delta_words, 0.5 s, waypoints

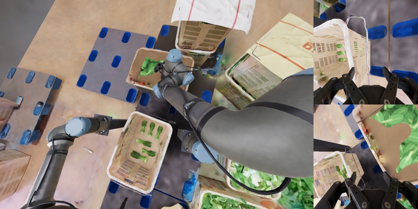R -17 726 282, -25 96 -14, 67 28 68, 88. L -352 909 -705, 14 91 38, -34 41 -85, 88. Camera 1295, -8 98 17, 100 8 0

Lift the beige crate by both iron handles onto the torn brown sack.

R left 73 down 185 near 135 tipnear 14 ccw 22 tipleft 5 L right 0
